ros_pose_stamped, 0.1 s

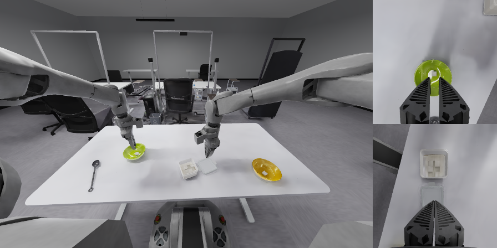R 325 -104 88, 1 0 -100, 93 36 0, 0. L 402 391 92, 0 0 -100, -93 -36 0, 28. Base. Camera -114 27 615, 84 1 -55, 1 -100 0
right_pose: {position: {x: 0.3251, y: -0.1040, z: 0.0878}, orientation: {x: 0.566, y: 0.825, z: 0.000, w: 0.004}}
right_gripper: {position: 0.0000}
left_pose: {position: {x: 0.4022, y: 0.3912, z: 0.0917}, orientation: {x: 0.825, y: -0.565, z: 0.000, w: 0.000}}
left_gripper: {position: 0.0276}
base: {forward: 0.0000, left: 0.0000, turn_left: 0.000}

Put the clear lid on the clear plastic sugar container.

right_pose: {position: {x: 0.3254, y: -0.1058, z: 0.0855}, orientation: {x: 0.563, y: 0.826, z: 0.000, w: 0.004}}
right_gripper: {position: 0.0400}
left_pose: {position: {x: 0.4023, y: 0.3911, z: 0.0915}, orientation: {x: 0.825, y: -0.565, z: 0.001, w: 0.000}}
left_gripper: {position: 0.0284}
